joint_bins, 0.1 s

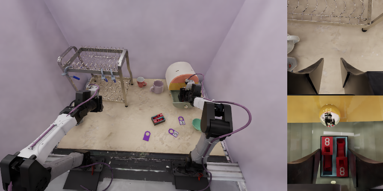R joints -8 109 65 7 -11 -7, 498 -343 75, 80 8 -59, 9 -100 -1, 62. L joints -7 64 48 -25 -5 -4, 318 277 167, 75 -1 -66, -1 -100 0, 38. Camera -91 -47 801, 63 4 -78, 4 -100 -1

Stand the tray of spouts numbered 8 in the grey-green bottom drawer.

128 129 127 129 128 128 145 128 128 128 128 128 128 108
